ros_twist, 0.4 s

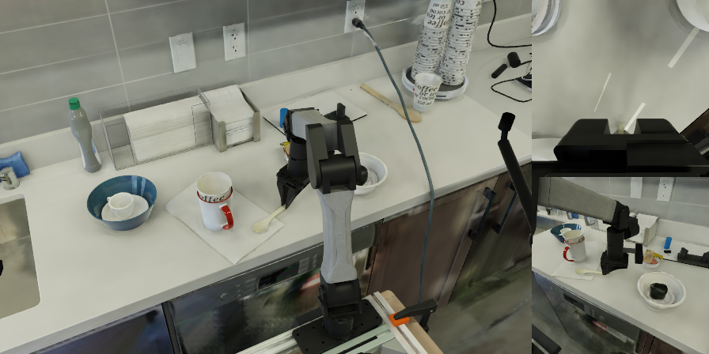R 347 -48 21, 1 6 -100, -91 -42 -3, 8. Camera -475 401 921, 68 -33 -65, -44 -90 -1

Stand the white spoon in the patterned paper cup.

twist: {linear: {x: 0.001, y: 0.022, z: 0.060}, angular: {x: -0.18, y: -0.41, z: 0.26}}
gripper: {position: 0.000}
